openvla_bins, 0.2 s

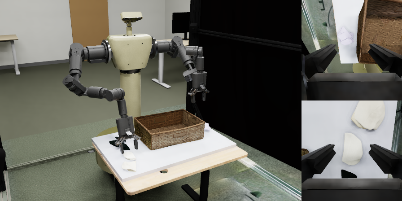R -122 293 1632, 15 98 12, -88 19 -44, 76. L 321 7 1916, 1 94 34, -88 17 -44, 75. Camera 874, 0 -94 -34

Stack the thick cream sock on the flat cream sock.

127 120 126 128 128 128 254 128 128 128 128 128 128 255
